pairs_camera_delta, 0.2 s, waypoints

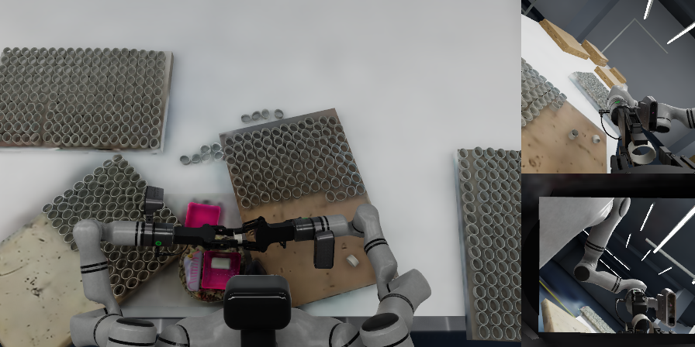R -52 157 1096, -98 9 -19, -2 -94 -35, 27. L -74 157 1090, 97 8 21, 17 37 -91, 47. Camera 1341, -1 -38 -93

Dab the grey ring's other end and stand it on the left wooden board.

R: position x=+0 y=+0 z=+0 rotation rx=+0.0 ry=-0.1 rz=+0.0 grip=-7 | L: position x=+5 y=+1 z=+2 rotation rx=-0.2 ry=+0.0 rz=-0.1
